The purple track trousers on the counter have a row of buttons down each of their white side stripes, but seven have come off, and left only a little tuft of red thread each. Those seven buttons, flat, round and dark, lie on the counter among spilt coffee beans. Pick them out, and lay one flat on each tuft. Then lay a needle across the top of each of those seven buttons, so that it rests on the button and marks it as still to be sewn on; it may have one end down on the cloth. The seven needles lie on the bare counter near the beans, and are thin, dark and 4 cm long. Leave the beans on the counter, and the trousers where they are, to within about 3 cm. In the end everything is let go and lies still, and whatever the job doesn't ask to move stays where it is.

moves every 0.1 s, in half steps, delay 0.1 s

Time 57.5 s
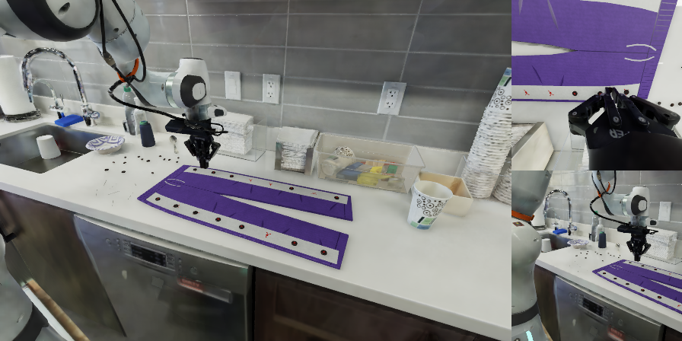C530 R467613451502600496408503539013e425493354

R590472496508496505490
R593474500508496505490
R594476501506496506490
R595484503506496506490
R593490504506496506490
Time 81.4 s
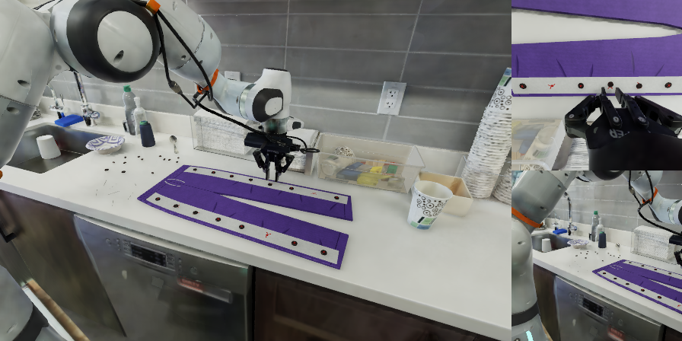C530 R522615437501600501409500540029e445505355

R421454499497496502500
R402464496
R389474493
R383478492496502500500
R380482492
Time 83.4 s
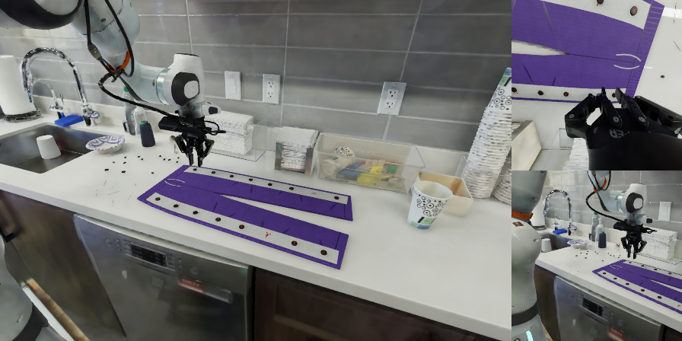C530 R453609452496600500405496531029e421489351

R405492493499502491500
R405494493499502491500
R406494494500502493500
R409494495500502493500
R409494495500502493500
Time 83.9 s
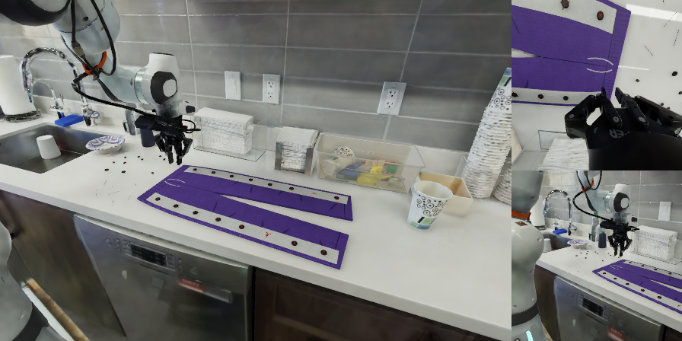C530 R434609455496600500404497529029e416488351

R409494495500502493500
R409494495502502492500
R410494496501502490500
R411494495501502490500
R412494497500502493500
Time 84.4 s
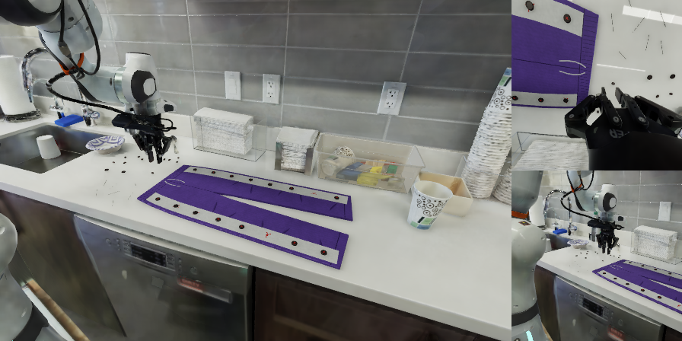C530 R416609458497600499404497527029e411488352

R412496500500502493500
R413500501500502493500
R418506505500502493500
R420512509500500493500
R428522511500500493500
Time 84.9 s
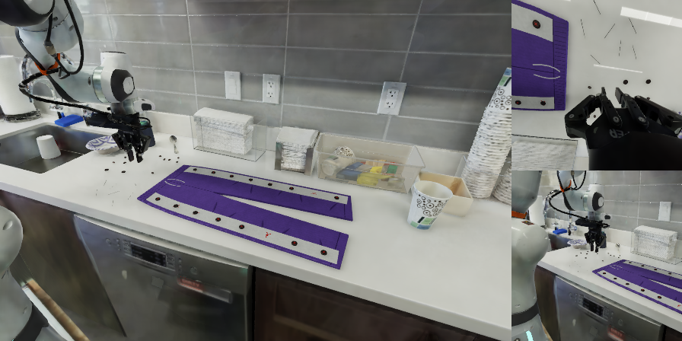C530 R398609459497600499403497525029e407489353

R437530512500502493500
R448532512500502493500
R460534512503502493500
R473530510503502493500
R481526507503502493500
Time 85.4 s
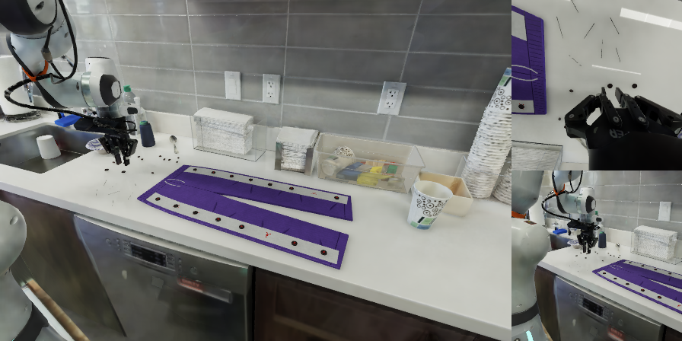C530 R388615461497600499403498523029e405491357

R492522505501502494500
R495518503501504494500
R499516503501504494500
R501514502503504493500
R501514502503504493500
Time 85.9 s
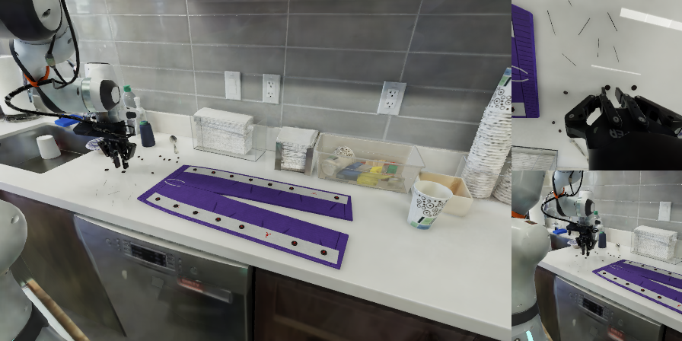C530 R387617461497600499403498523029e404493359

R500514500503504493500
R500514500501504494500
R501512497501504494500
R502512499501504494500
R502512499503504493500
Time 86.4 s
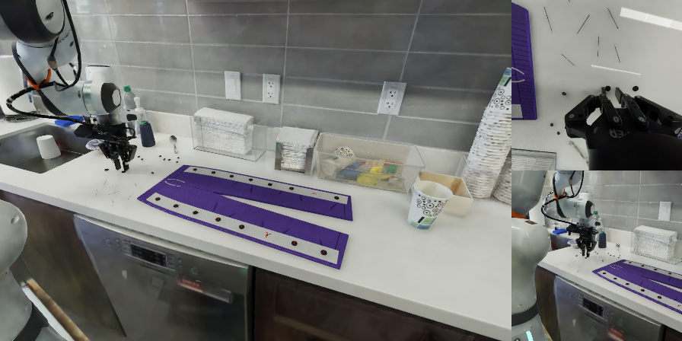C530 R386619461497600499403497523029e405494360

R502512499503504493500
R502512499503504493500
R501510494503504493500
R502510492503504493500
R502508489501504494500
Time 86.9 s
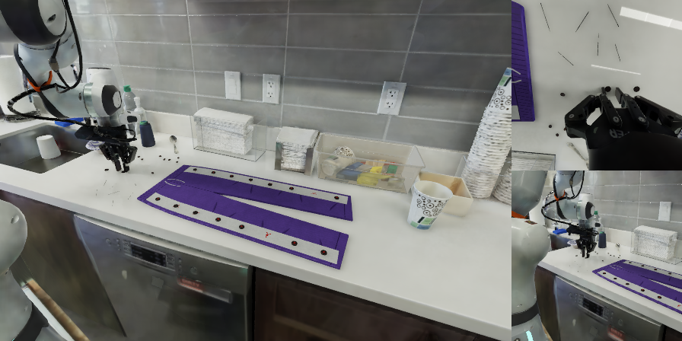C530 R386621462497600499403497523029e405494361

R503510486500504493500
R503508486500504493500
R503506486502504492500
R503504486503504493500
R504504488503502493500
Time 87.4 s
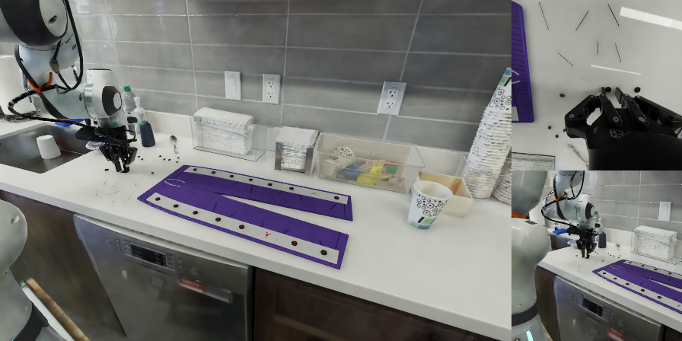C530 R386621462497600499403497523029e405494361

R503504486503502493500
R503504486501502494500
R503504486501504494500
R505504485
R505504485
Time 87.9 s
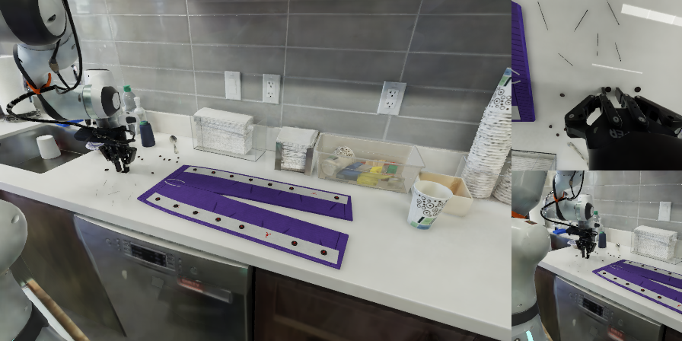C530 R386621462499600501403499524029e404494361

R503504486
R502502489
R503502493
R502502496
R503502498
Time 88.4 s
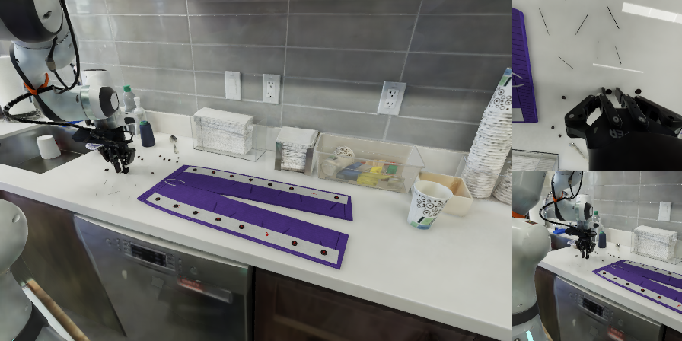C530 R386621460500600501403500525029e404493360

R502502499
R502502499
R502502499
R502502499
R502502499
R502502499
R502502499
R502502499
R502502499497498499471
R502502499497498499471
R503504498497498499473
R504502500498500501484
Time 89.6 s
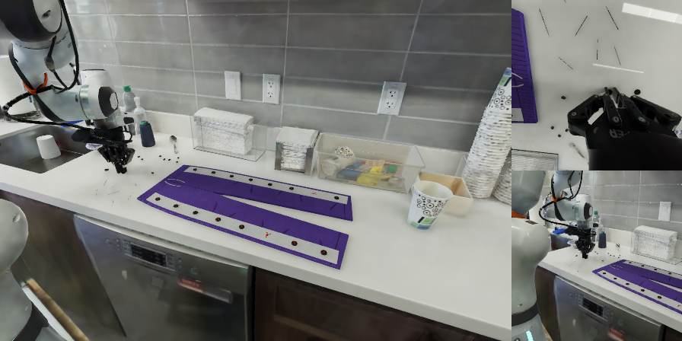C530 R386621460500600500403500525013e404493360

R506500501498500501487
R506500501498500501487
R506500501498500501487
R506500501
R506500501
R506500501
R506500501
R506484501
R506468501
R512448497
R514430496
R522420490501500502490
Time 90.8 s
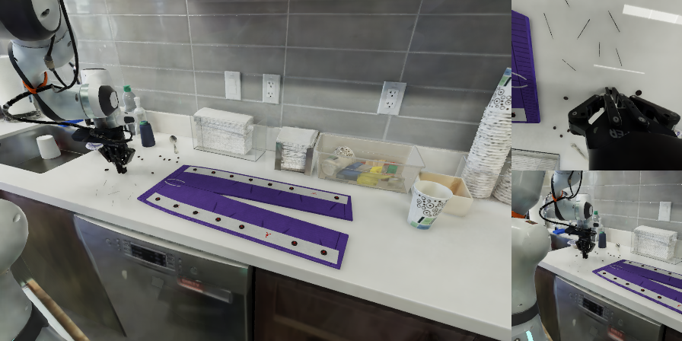C530 R388619459501600499403501525013e404492358

R530420483
R544432469502502503490
R555444460
R565454453
R570462450502498506490
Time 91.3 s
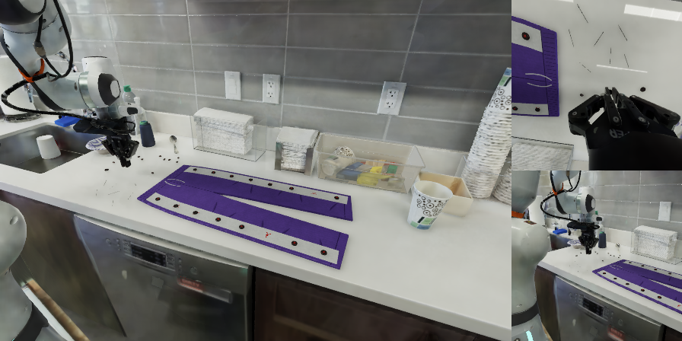C530 R397612453503600498404503528013e405487351

R570466450503498505490
R570468450504498507490
R569470453506498506490
R569472456508498505490
R569474460508498505490
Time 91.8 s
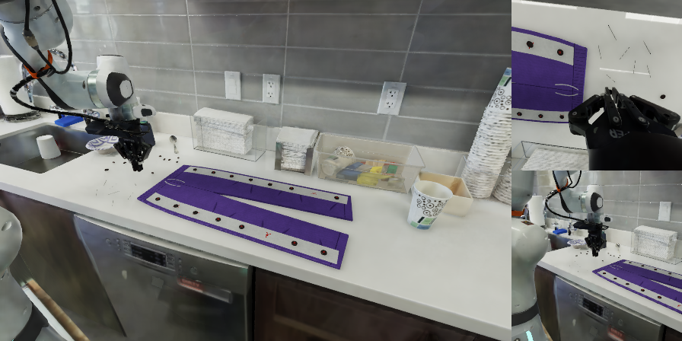C530 R412610442502600496405503530013e407483343

R568476461509498503490
R569476463510498505490
R570476462510498505490
R572476463509498503490
R573476465509498503490
